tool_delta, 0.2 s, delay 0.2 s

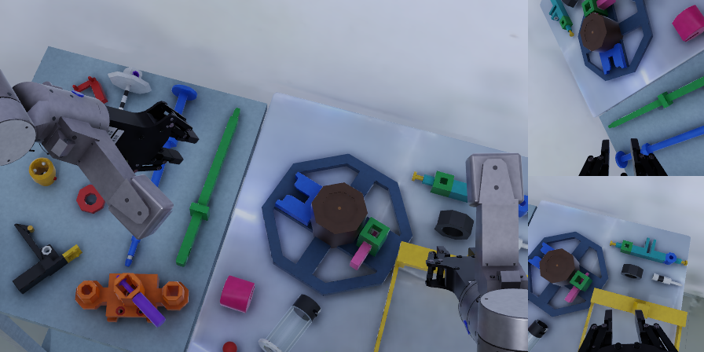R 213 880 293, 2 82 57, 100 0 -3, 27. L -99 890 434, 59 78 22, -61 60 -52, 25. Camera 1031, 0 91 41, 100 0 0

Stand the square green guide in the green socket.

R500499500501500500499 L516514506472496548499
